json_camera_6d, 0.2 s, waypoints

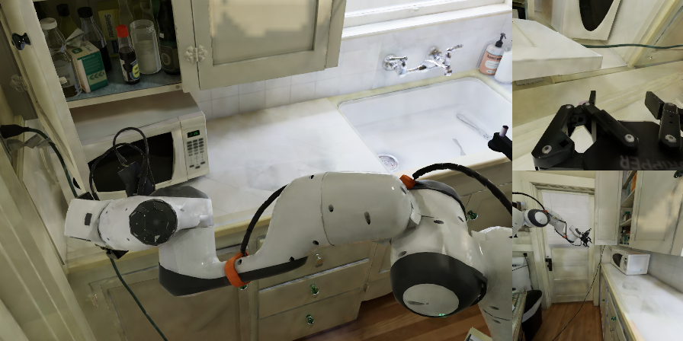R -347 117 951, -58 11 81, 48 85 23, 74. Camera 1075, 0 -74 -68
{"arm": {"position": [-0.347, 0.117, 0.951], "rotation": [0.657, -0.519, 0.548, 0.480, 0.847, 0.227], "gripper": 0.074}}

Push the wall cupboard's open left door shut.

{"arm": {"position": [-0.369, 0.095, 0.979], "rotation": [0.653, -0.503, 0.566, 0.485, 0.852, 0.198], "gripper": 0.074}}
